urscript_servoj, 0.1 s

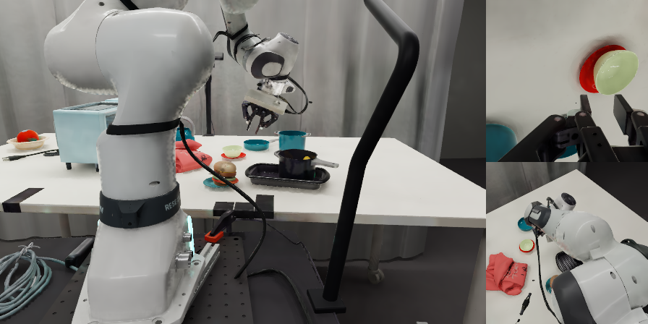R joints -29 33 3 -101 42 143 -42, 676 -252 126, 41 27 -87, 20 91 37, 30. Camera -485 -121 338, 96 -8 -28, -8 -100 0
servoj([-0.4981, 0.5796, 0.0605, -1.7578, 0.7288, 2.4957, -0.7259])
rq_move(169)

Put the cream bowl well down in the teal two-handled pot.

servoj([-0.5083, 0.6316, 0.0727, -1.6796, 0.7091, 2.4411, -0.7843])
rq_move(168)
